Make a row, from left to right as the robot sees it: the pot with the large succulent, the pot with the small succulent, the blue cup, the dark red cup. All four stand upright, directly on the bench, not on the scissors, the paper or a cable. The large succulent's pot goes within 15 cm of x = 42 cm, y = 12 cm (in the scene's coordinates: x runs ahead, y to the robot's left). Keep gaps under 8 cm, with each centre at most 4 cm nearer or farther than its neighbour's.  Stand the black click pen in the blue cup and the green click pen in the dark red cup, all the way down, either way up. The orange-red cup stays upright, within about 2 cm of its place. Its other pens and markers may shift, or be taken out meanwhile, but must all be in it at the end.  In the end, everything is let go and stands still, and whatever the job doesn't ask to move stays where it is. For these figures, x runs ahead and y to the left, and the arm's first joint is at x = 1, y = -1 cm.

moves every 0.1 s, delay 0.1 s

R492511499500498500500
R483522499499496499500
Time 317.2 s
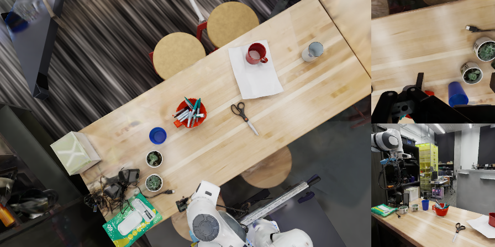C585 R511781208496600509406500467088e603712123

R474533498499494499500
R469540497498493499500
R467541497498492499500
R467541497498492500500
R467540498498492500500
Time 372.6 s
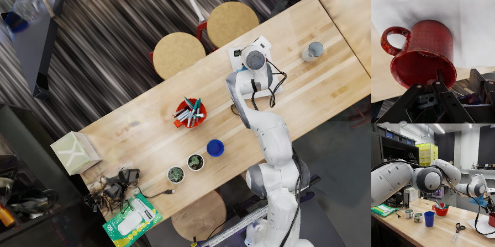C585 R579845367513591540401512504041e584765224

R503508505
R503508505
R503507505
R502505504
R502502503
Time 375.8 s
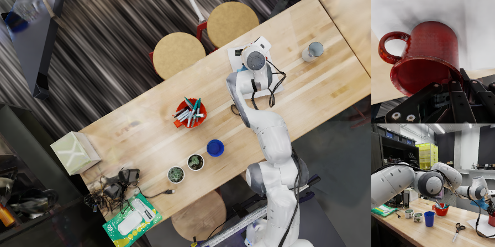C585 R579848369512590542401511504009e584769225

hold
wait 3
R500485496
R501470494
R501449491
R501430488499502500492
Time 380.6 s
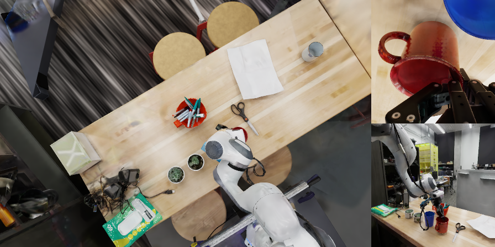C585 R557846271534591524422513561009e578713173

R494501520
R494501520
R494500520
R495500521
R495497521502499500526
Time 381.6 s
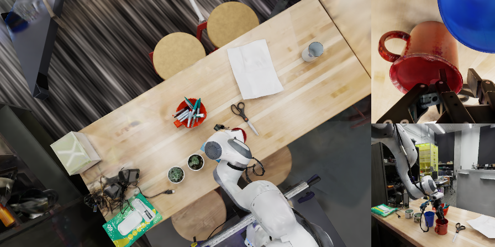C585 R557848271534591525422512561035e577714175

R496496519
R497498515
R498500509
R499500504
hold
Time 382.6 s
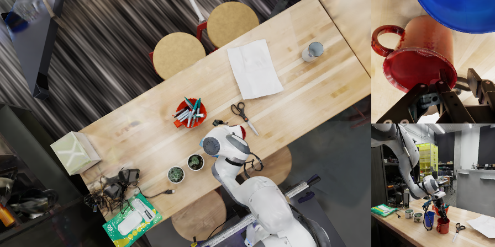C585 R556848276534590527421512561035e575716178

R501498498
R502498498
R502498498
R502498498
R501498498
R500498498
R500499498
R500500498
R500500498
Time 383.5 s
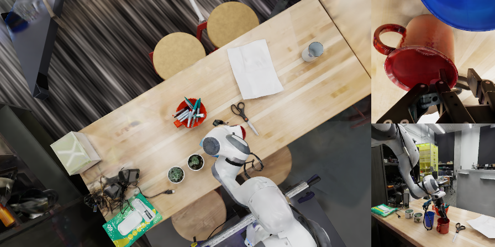C585 R556847276535590527422512561035e576716177

R500501498
R500501498
hold
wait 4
R499485500
R499469500
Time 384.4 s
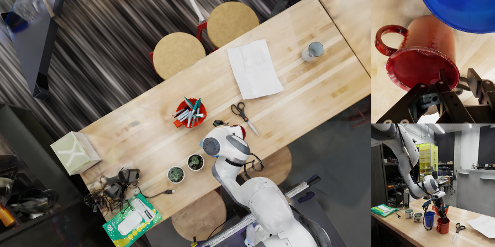C585 R556847276535590527421512561035e576715176

R496448499
R492432498500499500500
R479440495500497498494
R467455492500496496494
R457472489500495495500
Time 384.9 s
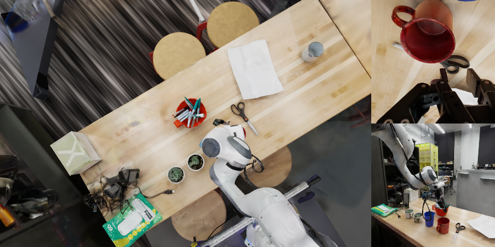C585 R553827275536589529420513559028e581711168

R465488493499497496500
R463496496499497495500
R461499499499497494500
R453500500500496493500
R459502503500497494500
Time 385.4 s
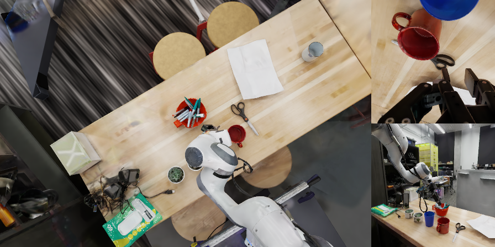C585 R541822270539587531417519552028e580711165

R456503505501497494500
R455503508501497493500
R450502509502497493500
R458503510502497494500
R456503512502497493500
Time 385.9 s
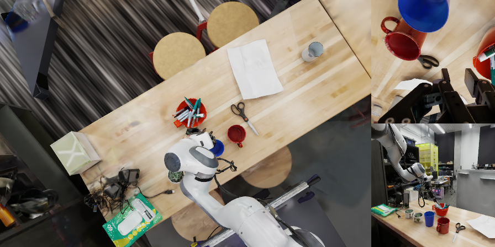C585 R526820268542584533415525546028e573713168

R455502514502496492500
R450501515502495491500
R457503514502496493500
R455504516502496492500
R454503518502495492500
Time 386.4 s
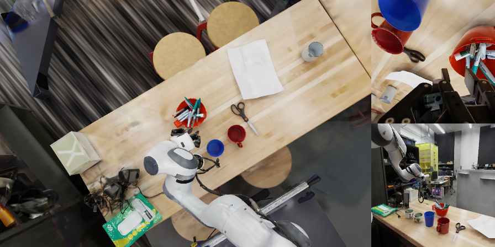C585 R511818269546581537414530541028e564717173

R449502520502494491500
R456504518501495492500
R454506520501495492500
R453507523501494491500
R448507525502493490500
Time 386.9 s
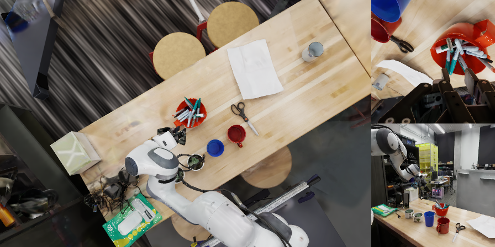C585 R496817273550576541414538534028e554725178

R456508521502494492500
R466522520502495492500
R477531520502495493500
R484536520502495493500
R487535518502496493500
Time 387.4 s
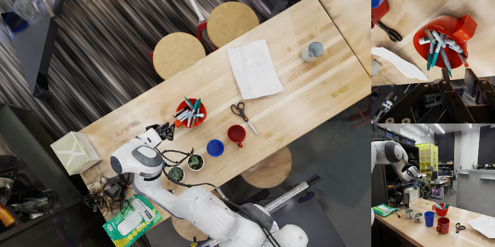C585 R487820277553572545415544529028e545733181

R487529516502496495500
R490523515502497497500
R492519514502497498500
R494516514502498499500
R495516514502498499500
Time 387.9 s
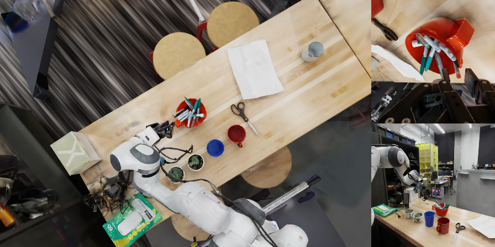C585 R486828279555570546417548527028e541738184

R496517515502497499500
R496518515502497500500
R496519515501497500500
R495517514501497500500
R494515513502497500500
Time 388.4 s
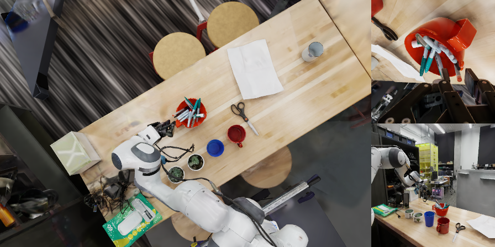C585 R488830280556569546417549527028e541739185

R493513511502497501500
R492512511502497501500
R492511510502498501500
R493511510
R494510509
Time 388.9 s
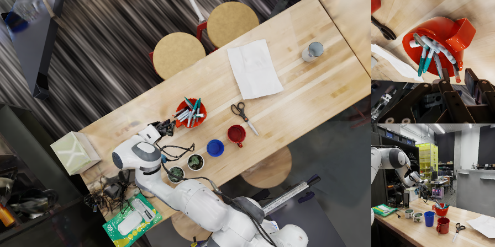C585 R487831282555569547417549526028e541740185

R495507506
R496503503
R496500501
R497498499
R499498499
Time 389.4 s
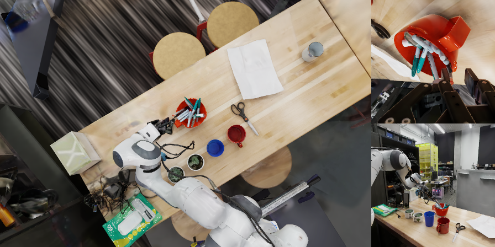C585 R486834284555569548417549526028e539741186

R501499498
R503500498
R503500498
R503500498
R502500498
R502500498
R502500498
R505502502
R507504505
R507504505
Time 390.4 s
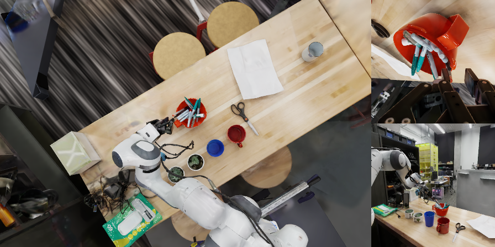C585 R486833284555568548417548526028e539742186

R507506506
R506507507
R505508507
R503507507
R503508507
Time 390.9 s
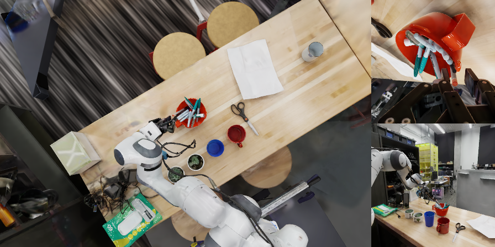C585 R489835286557567548418550528028e539742187

R503508507
R503509508
R502507507
R500506506
R499504505
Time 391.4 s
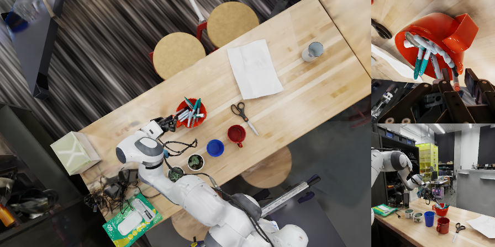C585 R490836287557567547418550528028e539743187

R498503504
R498503504
R498503504
R499503503
R500502502
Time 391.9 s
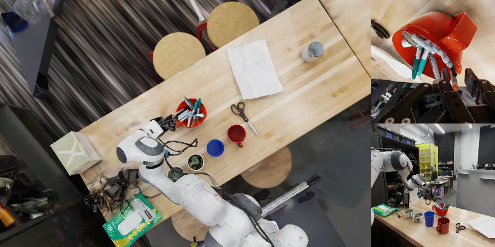C585 R490837287556568548417549527028e539743188

hold
hold
R499499498
R499499498
hold
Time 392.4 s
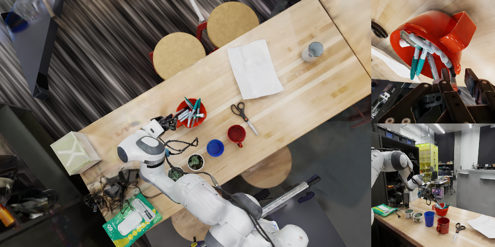C585 R490838288555568548417548526028e540743188

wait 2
R501498500
R501498500
R501498499
hold
R502499497
R504500495
R504501495
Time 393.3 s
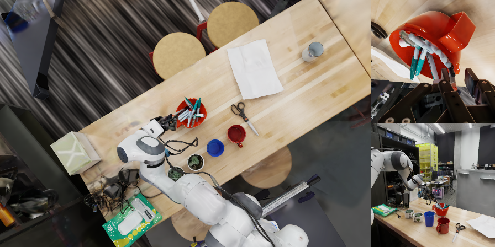C585 R490837288555569548416548526028e540743188

R504501496
R503500497
R502500498
R501500498
R501500498
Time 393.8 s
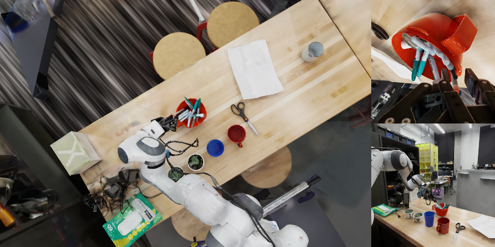C585 R490837287555568548417548527028e540742188

hold
hold
hold
hold
hold
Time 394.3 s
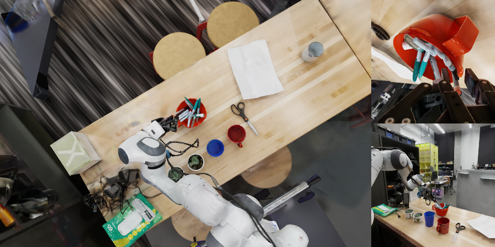C585 R491837286555568548417549527028e540741188

hold
R500502500
R501503500
R501502500500500500473
R501501500500500500473
R500500501500500500475
R500500501500500500485
R500500501500500500495
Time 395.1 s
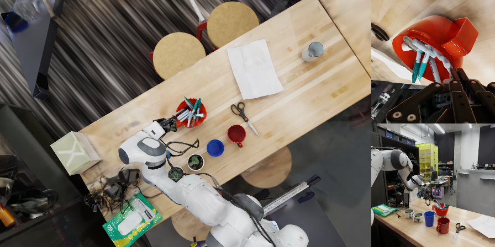C585 R491838286555569548417548526006e541741188

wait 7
R498494499
R497488498
R493481494
R490476490
R486472484
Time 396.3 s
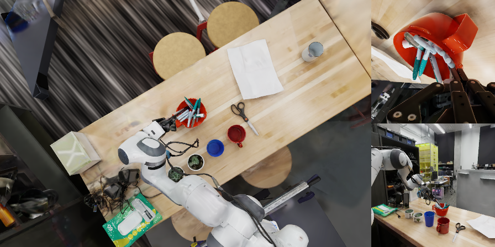C585 R490835286554569549416547527005e541740187

R484470480
R480465475498501497496
R478461473497501497496
R477457471496501497496
R477454470496501498496
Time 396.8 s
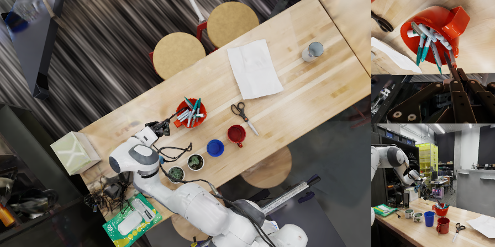C585 R482822280553567551415546527005e541737182

R481452474495501498496
R486451478495501498496
R492467485495502498496
R497482489495502497496
R500496492495502497496
